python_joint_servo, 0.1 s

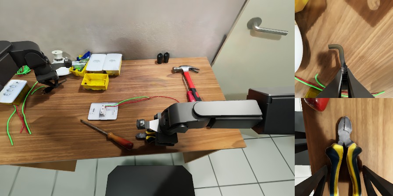R joints -49 30 95 -110 -47 5 63, 361 -21 17, -3 29 -96, 100 1 -2, 61. L joints 48 -44 -44 50 47 -59 -81, 580 439 50, -8 8 -99, -83 -56 2, 8. Torso joints 40. Base. Camera 215 22 525, 53 0 -85, 0 -100 0
right.servo_j([-0.848, 0.524, 1.666, -1.917, -0.822, 0.087, 1.096])
right.gripper.move(0.061)
left.servo_j([0.839, -0.771, -0.766, 0.865, 0.825, -1.034, -1.419])
left.gripper.move(0.008)
torso.move(0.040)
base.move(0.000, 0.000, 0.000)

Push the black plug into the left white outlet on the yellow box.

right.servo_j([-0.848, 0.524, 1.666, -1.919, -0.830, 0.085, 1.110])
right.gripper.move(0.064)
left.servo_j([0.812, -0.860, -0.711, 0.982, 1.001, -0.874, -1.363])
left.gripper.move(0.000)
